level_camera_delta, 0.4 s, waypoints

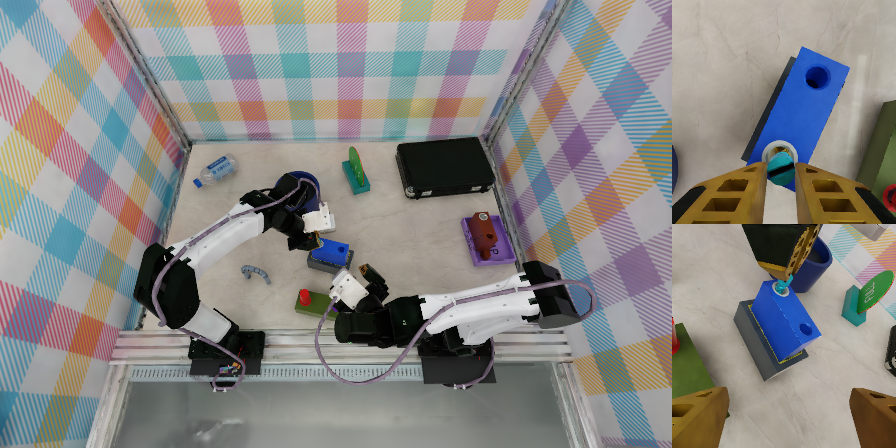R 28 782 288, -35 50 79, 68 -44 58, 69. L -66 818 423, 49 87 8, 15 1 -99, 15. Camera 967, -1 87 50, 100 1 0

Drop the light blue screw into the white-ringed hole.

R500500500500500500501 L501515502500500500485
